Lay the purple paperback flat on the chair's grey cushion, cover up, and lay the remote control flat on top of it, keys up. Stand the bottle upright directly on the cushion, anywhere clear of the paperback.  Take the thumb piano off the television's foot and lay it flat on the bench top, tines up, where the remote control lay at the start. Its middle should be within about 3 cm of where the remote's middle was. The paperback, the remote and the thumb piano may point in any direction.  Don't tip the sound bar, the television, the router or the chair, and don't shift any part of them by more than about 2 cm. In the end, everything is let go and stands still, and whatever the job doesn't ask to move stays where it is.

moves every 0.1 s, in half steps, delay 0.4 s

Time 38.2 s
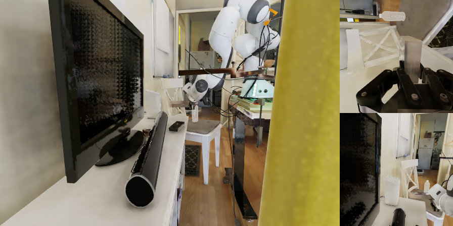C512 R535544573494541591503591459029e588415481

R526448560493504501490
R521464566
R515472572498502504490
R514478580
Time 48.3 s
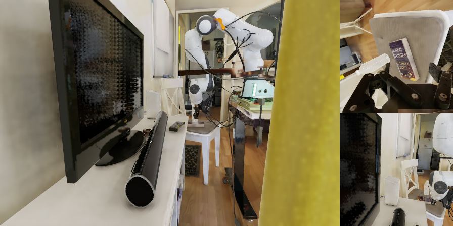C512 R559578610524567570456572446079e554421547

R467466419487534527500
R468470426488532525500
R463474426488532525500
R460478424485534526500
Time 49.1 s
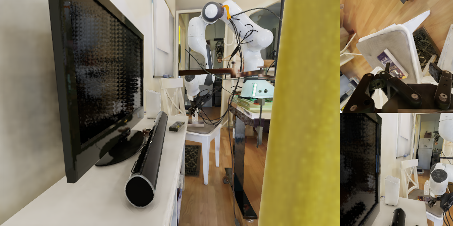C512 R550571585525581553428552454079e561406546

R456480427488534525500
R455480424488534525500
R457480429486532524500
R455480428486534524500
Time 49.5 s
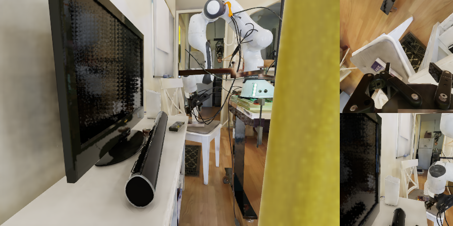C512 R544570573522587544416540462079e563403545

R453480428486536524500
R456480431488534523500
R454480430488534525500
R452480427488534525500
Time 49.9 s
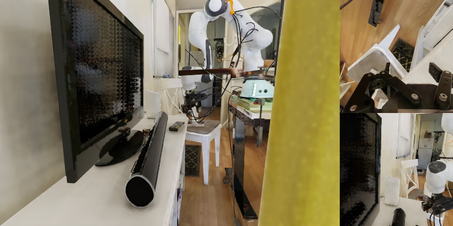C512 R538569561518592535408528473079e564402544

R453482429488532523500
R450482426488532523500
R447482422488534525500
R445482426488532523500
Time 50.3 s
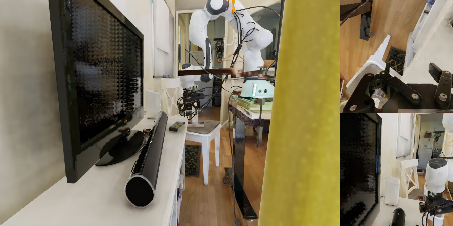C512 R532568549512596525402516486079e565401543

R444482425490534524500e504498448
R440484423490534524500e504500433
R442486429490532524500
R446488433491530522500
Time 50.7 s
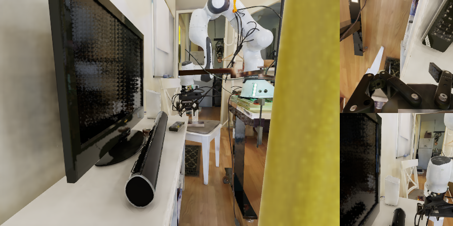C512 R526567537504599517400504499079e565400540

R453492443492526521500
R455496455494524517500e504512437
R460500464493522514500e503514441
R470504479497514510500
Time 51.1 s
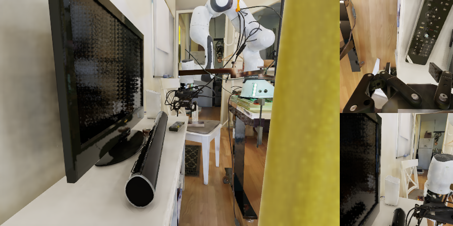C512 R520565525495599511401494514079e566400532

R478504482498510508500
R481502488496508507500
R479500489496508507500
R479498489496508507500
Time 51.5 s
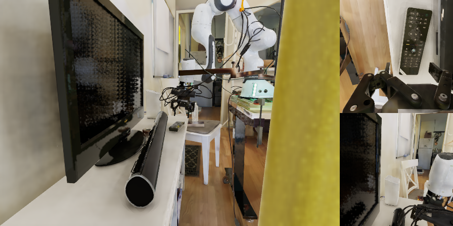C512 R515564518489599508404488525079e567401524

R479498488496510507500
R479500483496510507500e504508470
R481502484498510508500e504508469
R487502487500506504500
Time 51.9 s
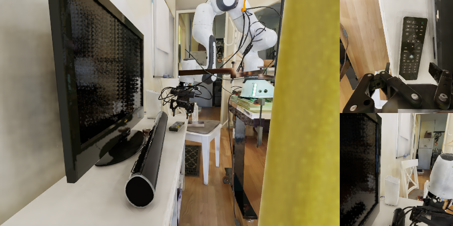C512 R513564516487599506405486527079e567402520

R493502492
R490500502
R488500505
R489500504
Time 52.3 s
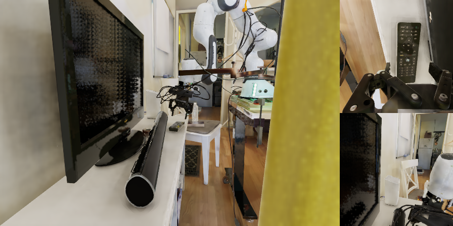C512 R512564513484599506406483531079e568402518

R491500500
R492502498
R495502497
R496502498
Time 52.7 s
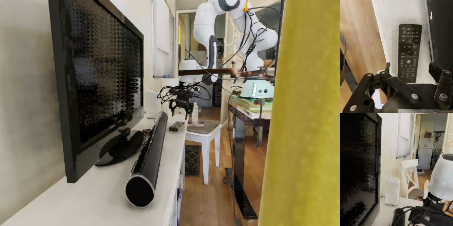C512 R512564513484599506407483531079e568402517

hold
hold
hold
hold
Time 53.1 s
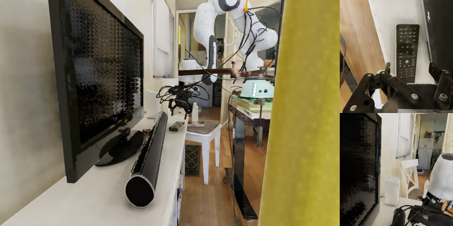C512 R511564513484598506407483533079e568403517

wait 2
R498514499
R496526500
R492542503
R492550503
R492544503
R489540504
R489532504
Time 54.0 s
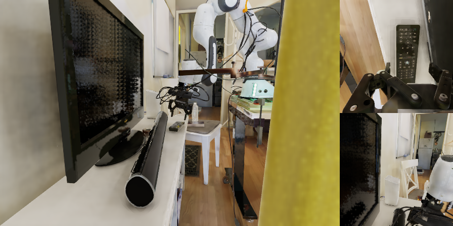C512 R510566513484598506407483532079e566405516

R489528504
R491524504
R494518504
R493516505
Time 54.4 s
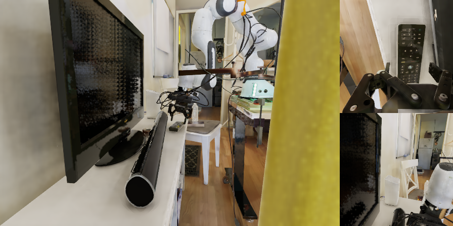C512 R510572513484599506407483532079e564410514

R493516505
R493518505
R495516506
R496512504
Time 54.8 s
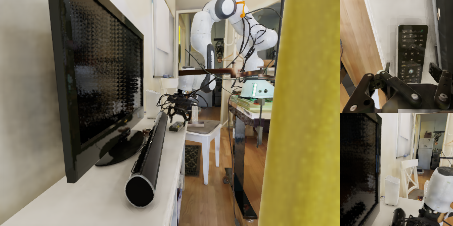C512 R509575513484598506407483531079e562413514

R496506504
R496502504497500501460
R497500505497500501460
R497500505498500499460
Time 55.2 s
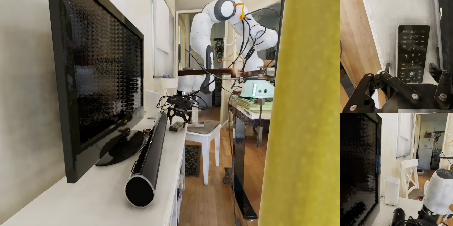C512 R509577513484598507407483531079e562415513

R499502506498500499460
R501502503498500499460
R503502499498500499460
R504502497498498499460
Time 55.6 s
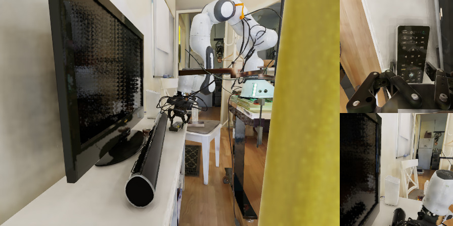C512 R508577513483598506407482532055e561415513

R504502497
R504502497
R504502497
R504502497
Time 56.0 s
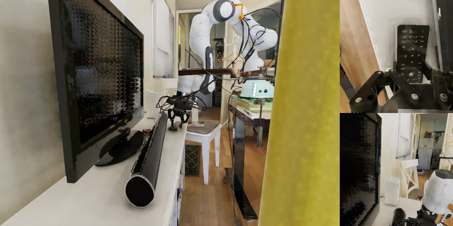C512 R508577514483598506407482532055e561416514

R504502497
R504502497
R504502497
R504502497
R504502497
R504502497
R504502497
R504502497
R504502497
R504502497
R504502497
R504502497
R504502497
R509486504501498498490
R513470509501494498490
R522454531501488498490
R531438554501480498490
R538432577500476500490
R542430590500472500490
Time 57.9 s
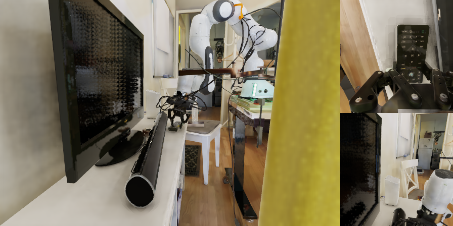C512 R508577514483598505407482531055e561415516

R545434594500472500490
R546442592498470499490
R543448589498470499490
R543450589500470500490
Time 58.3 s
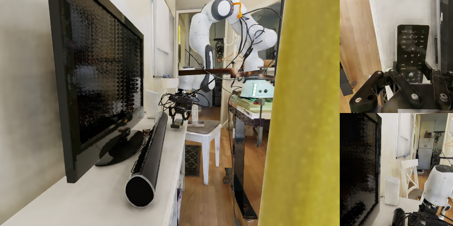C512 R511573523483598504404483521055e561411522

R534458571499476502490
R533458568499476502490e524458568
R533458568500474500490e527458576
R536458576500470500490
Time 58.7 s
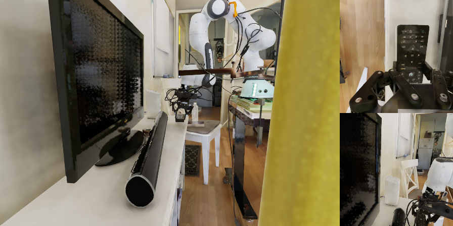C512 R516568537483599500402483506055e561407533

R530458564500476500490
R533458568499476502490
R533458568499474502490
R535458573499470502490
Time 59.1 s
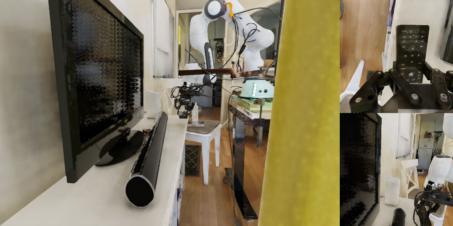C512 R519566548483599498402483493055e562404544

R530462562500476500490e555464592
R530464571500476500490e568464605
R531466576503474499490
R537464583504470497490
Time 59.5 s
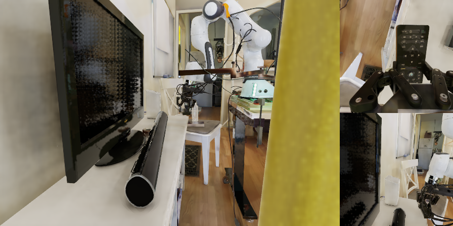C512 R523563559483598495404482480055e566402557

R534468571504476497490e598472609
R530476578504476497490e603484607
R530486584505472498490
R531496589505468498490
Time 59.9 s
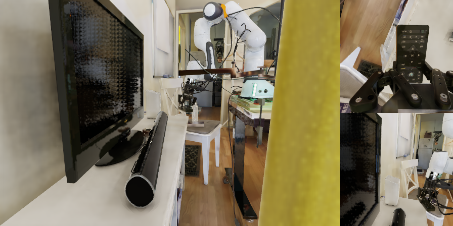C512 R527560569483598491407481468055e575400574

R524500563504476497490
R525514562502476496490
R523528561500474496490
R523538570500470496490
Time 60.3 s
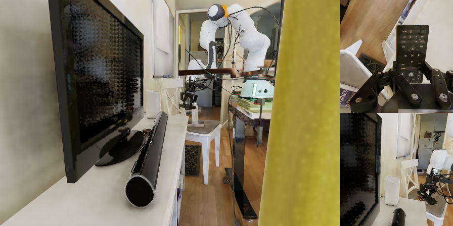C512 R531557582483598489412480456055e589399590

R517532555499478497490
R521540557497478496490
R521546557497476496490
R523552565498472495490
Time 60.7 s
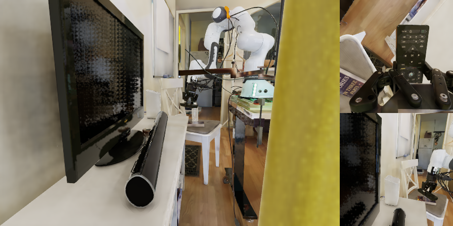C512 R535559592485598489419481444055e600401600

R518546554497478496490
R519550556497476496490
R520552559497474496490
R521556566498472495490
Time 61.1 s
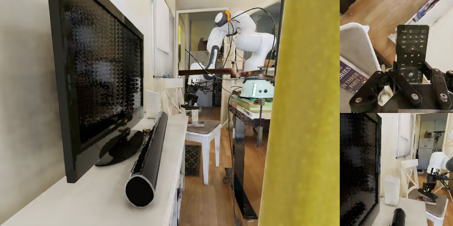C512 R538564602486598487427481434055e607408608

R517546555497478496490
R517548555496476496490
R519550556496474496490e519554525
R522554564496472496490e517558524
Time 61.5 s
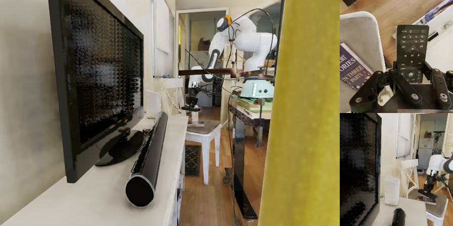C512 R542570613488598485437481425055e614415613

R518546554497476496490
R520548555496476496490
R522550555496474496490
R523554565496472496490
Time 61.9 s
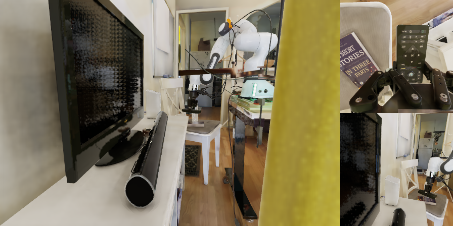C512 R545576623490598484447481418055e619422617

R517548551496478496490
R518550554496476496490
R518554554496474496490
R521556562496472496490
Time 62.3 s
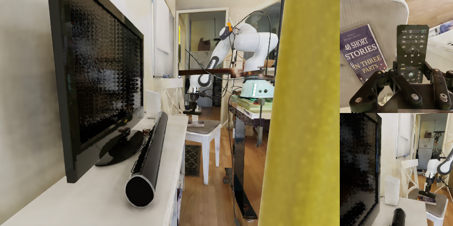C512 R549582633493598483458482411055e622429620

R514546547495478497490
R513550545495480497490
R513552538493480496490
R512552535493480496490
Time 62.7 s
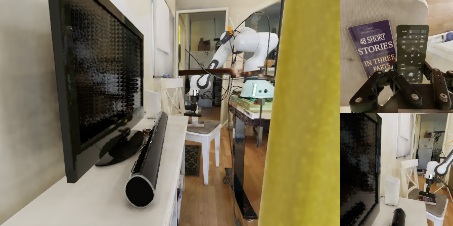C512 R552589643495598483470482406055e624437622

R507542526495486497490e479546501
R503540517495490497490e479540498
R504538511496490496490
R505536507496490494490
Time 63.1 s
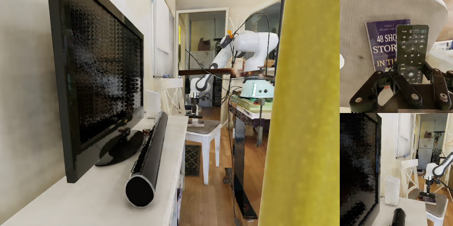C512 R555595651497598482480482404055e625445623

R504534504497492492490
R504528502497494492490
R502526496497494492490
R503526495497496492490
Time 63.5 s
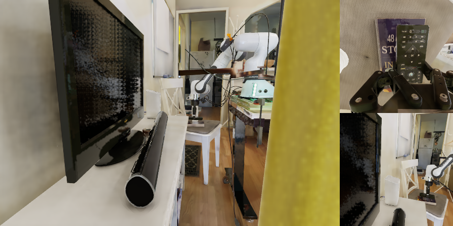C512 R555600655496598481485481403055e625450623

R504528493497496492490
R504528491497496492490
R504522491497498492490
R504516491497498492490
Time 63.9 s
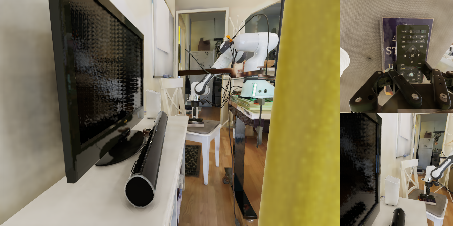C512 R556603656496598481486481403055e624454623

R504510491497498492490
R504508491497496492490
R503506490497496492490
R504506488497498492490
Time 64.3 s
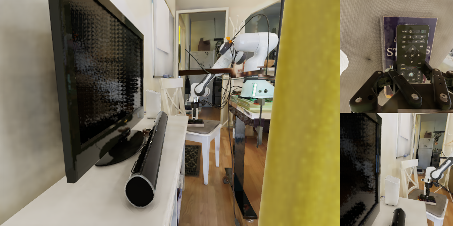C512 R556605656496598481486480403055e624456622

R503506490497498492490
R502504492499498493490
R503502495
R503500495
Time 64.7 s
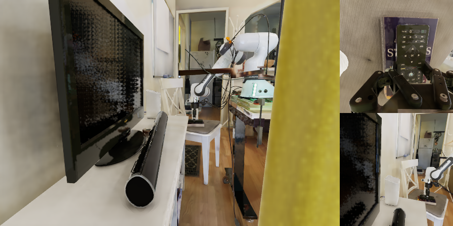C512 R556605656497598480487480403055e623456622

R503500495
R504500496
R504500496
R504500496
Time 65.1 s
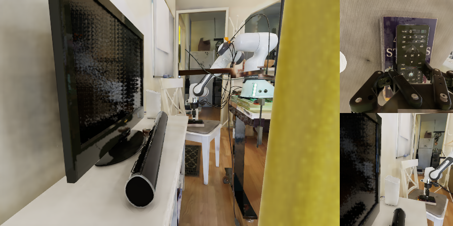C512 R555606655500598480487480403055e621456622

R504500496
R504500496
R504500496
R504500496
R504500496500500500523
R504500497500500500523
R504500497500502500523
R499496502501502503516
R494492508501502503506
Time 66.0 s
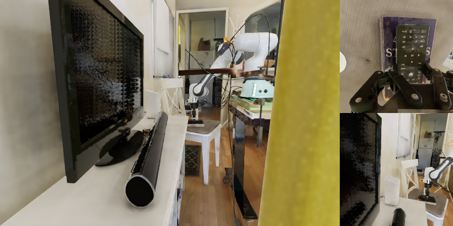C512 R556606655501598480487480403055e620456622

R492492512
R493492510
R492494507
R492496503
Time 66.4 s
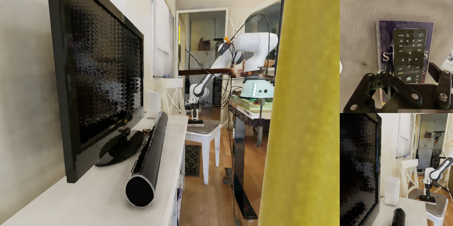C512 R557607654501598479487479403077e621456622

R493500501
hold
hold
R499482497
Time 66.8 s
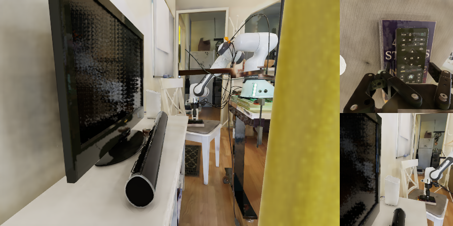C512 R556606655501598480487480403077e621456622

R498460495
R494432481
R491410469501498498500
R485392445503498499500
R480382428
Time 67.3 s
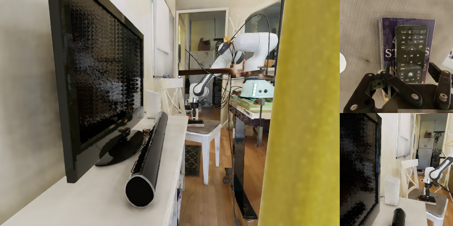C512 R555605655499598479487480403077e621454622

R475378407504498500510
R472378394505498498510e484358474
R471378387507498499508e477358466
R471380387507498499500
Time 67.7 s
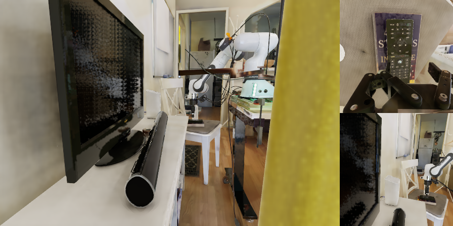C512 R550592650497598479486479403077e622444622

R469380388510498498500
R467380392510498498500
R463384394510498498500
R462388396512498499500
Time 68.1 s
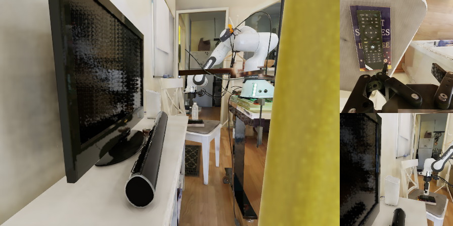C512 R543576634495598479487479403087e621428619

R464410406512498499500e455398433
R466428416510498498500e451414437
R467442423510498498500
R474458454509500500500
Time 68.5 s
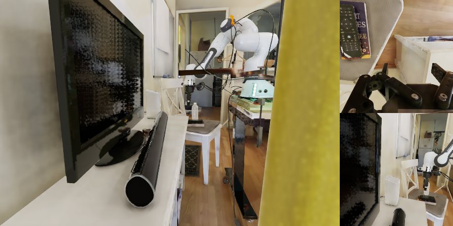C512 R536560617494598481488480403087e618414614

R470468452509500500500
R466474447508500502500
R457476434507500504500
R461480449508500502500
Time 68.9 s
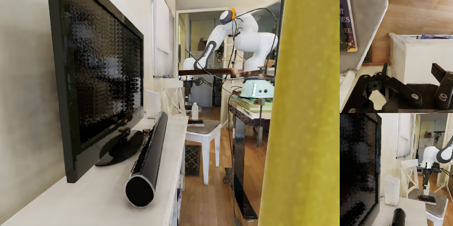C512 R531552603494598483489482402087e613404607

R459482448508498502500
R455484446510498503500
R451486437510498503500e441476453
R458488450510498503500
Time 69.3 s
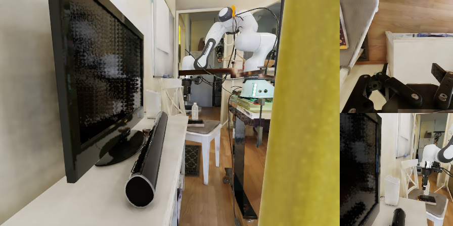C512 R527550593493598483488482402087e608401603

R457488447512498504500
R455486446512498504500
R451486437511498505500
R459488453511498505500
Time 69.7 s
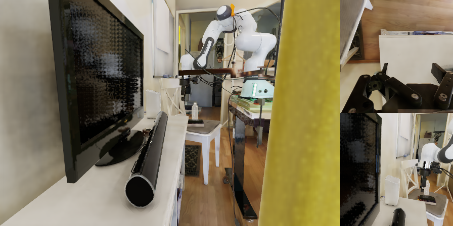C512 R522549582493598483488483402087e602400600

R456488449511498505500
R453488445511498505500
R448488438511498505500
R453488452511498505500
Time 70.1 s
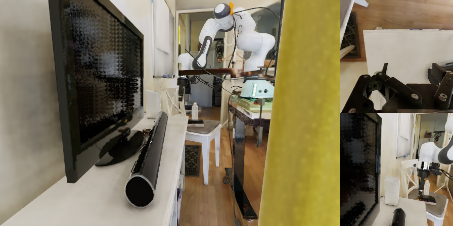C512 R516548571492598485488484402087e595399595

R447488449511498505500
R442488446511498505500
R436488439510498507500
R444490452510498507500
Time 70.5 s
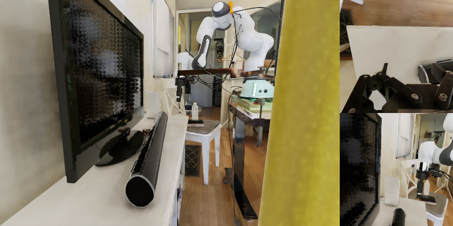C512 R512548560491599486488485402087e589398590

R441492448510496507500e454498444
R438492445510498507500
R435490434510498507500
R442490446508498506500
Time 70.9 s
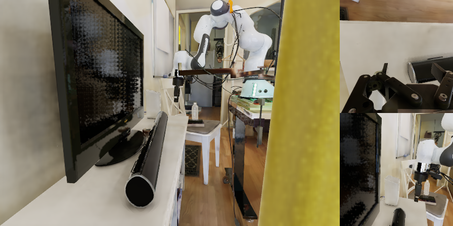C512 R507547550491599487488486402087e584398584

R440490441508498506500
R440492441509498504500
R437494433509498504500
R445498444508498502500
